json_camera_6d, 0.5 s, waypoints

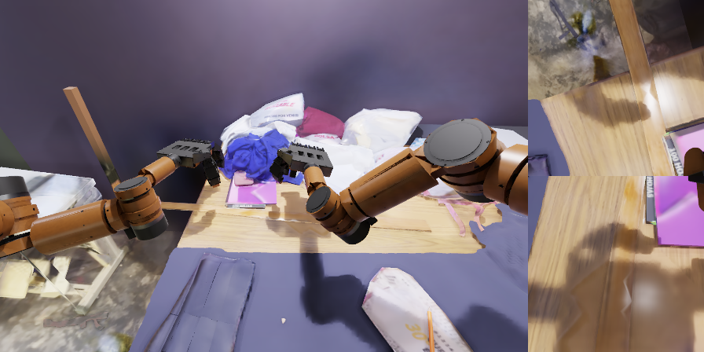R 73 5 822, -42 71 57, -61 26 -75, 61, tips -95 -73 150, -111 -134 154, -87 -154 152, -37 -90 43, -19 -109 35. L -184 6 818, 25 82 51, -34 -42 84, 101, tips -97 63 158, -140 167 148, -116 189 146, -37 90 43, -18 109 35. Base. Camera 601, 0 -80 -60
{"right": {"position": [0.073, 0.005, 0.822], "rotation": [0.678, 0.661, -0.321, -0.606, 0.256, -0.753], "gripper": 0.061, "thumb": [-0.095, -0.073, 0.150], "index": [-0.111, -0.134, 0.154], "middle": [-0.087, -0.154, 0.152], "ring": [-0.037, -0.090, 0.043], "little": [-0.019, -0.109, 0.035]}, "left": {"position": [-0.184, 0.006, 0.818], "rotation": [-0.907, 0.384, -0.175, -0.339, -0.416, 0.844], "gripper": 0.101, "thumb": [-0.097, 0.063, 0.158], "index": [-0.140, 0.167, 0.148], "middle": [-0.116, 0.189, 0.146], "ring": [-0.037, 0.090, 0.043], "little": [-0.018, 0.109, 0.035]}, "base": [0.000, 0.000, 0.000]}

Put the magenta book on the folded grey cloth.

{"right": {"position": [0.069, 0.020, 0.863], "rotation": [0.688, 0.654, -0.315, -0.593, 0.255, -0.764], "gripper": 0.060, "thumb": [-0.095, -0.072, 0.150], "index": [-0.111, -0.134, 0.154], "middle": [-0.088, -0.154, 0.152], "ring": [-0.037, -0.090, 0.043], "little": [-0.019, -0.109, 0.035]}, "left": {"position": [-0.181, 0.030, 0.860], "rotation": [-0.903, 0.384, -0.194, -0.356, -0.412, 0.839], "gripper": 0.100, "thumb": [-0.098, 0.063, 0.158], "index": [-0.140, 0.167, 0.147], "middle": [-0.116, 0.190, 0.146], "ring": [-0.037, 0.091, 0.043], "little": [-0.018, 0.109, 0.035]}, "base": [0.000, 0.000, 0.000]}
